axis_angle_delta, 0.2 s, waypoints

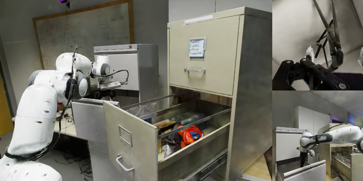R 653 260 279, 7 12 -99, -90 44 -1, 78. Camera -176 -545 642, 81 53 -24, 53 -84 -5

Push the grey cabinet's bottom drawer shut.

position: -0.6 -0.6 4.9; rotation: -0.61 0.03 -0.79 1.0; gripper: 8.0
